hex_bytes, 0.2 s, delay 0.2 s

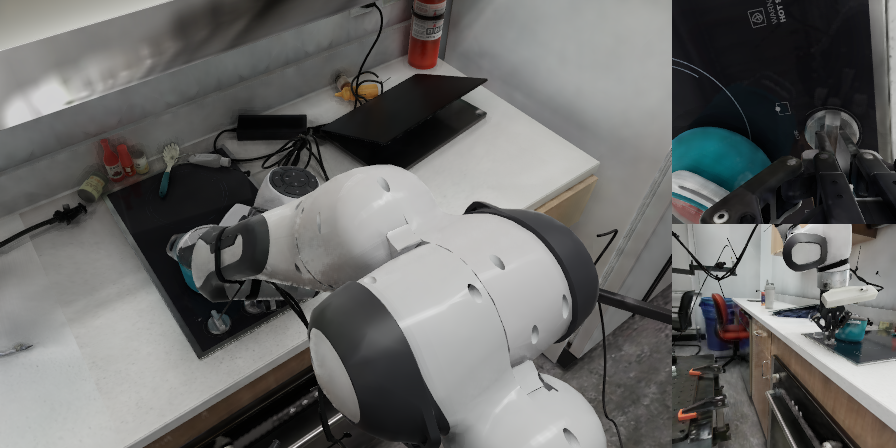R -147 855 597, -26 96 11, 35 20 -91, 12. Camera 1077, 0 74 67, 100 0 0

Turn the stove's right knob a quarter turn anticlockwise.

8067FC8007FF7F7812FFF
